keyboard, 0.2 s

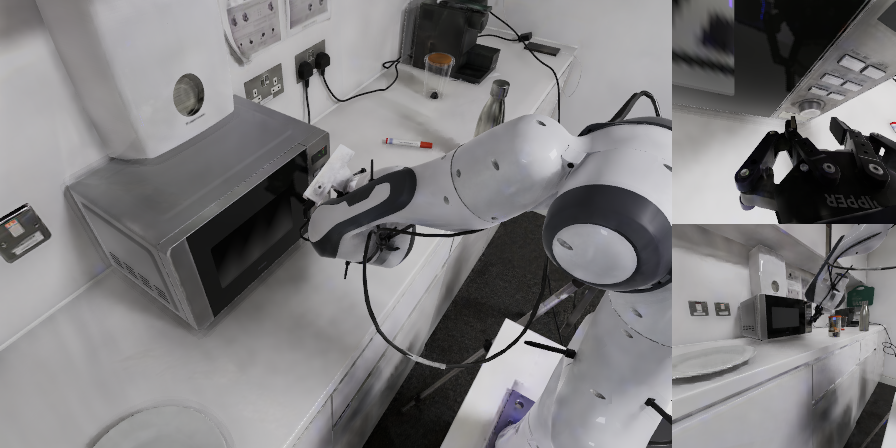R -14 675 761, -40 65 64, 54 -39 74, 53. Camera 769, 0 70 71, 100 1 0

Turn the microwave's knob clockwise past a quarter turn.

> a4 w2 x1
